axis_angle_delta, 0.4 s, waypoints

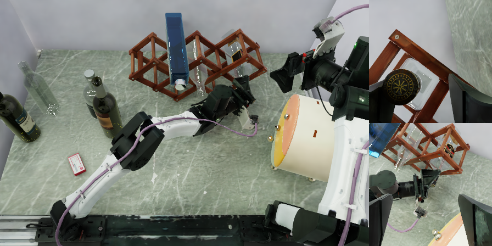R 324 -294 387, 84 44 -32, 46 -89 -1, 87. L 470 -246 124, 59 -79 -17, -4 17 -98, 64. Camera -180 -4 949, 51 -3 -86, -1 -100 3

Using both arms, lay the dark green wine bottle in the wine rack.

right position: 0.0 0.0 0.0; rotation: -0.77 0.03 -0.64 0.1; gripper: 8.7
left position: -6.6 0.0 0.8; rotation: -0.21 0.77 0.60 3.8; gripper: 6.4
